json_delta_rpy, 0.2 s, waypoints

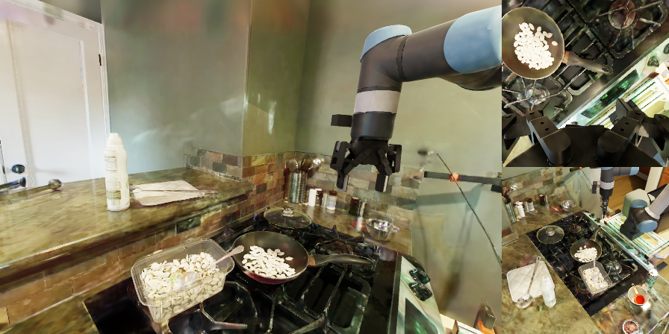R 325 2 303, -1 1 -100, -67 -74 0, 85. Camera 258 483 414, 60 -78 -19, -78 -62 7

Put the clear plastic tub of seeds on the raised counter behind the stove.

{"arm": {"position": {"x": 7.4, "y": 2.1, "z": -0.9}, "rotation": {"roll": -0.1, "pitch": -0.1, "yaw": 3.1}}}
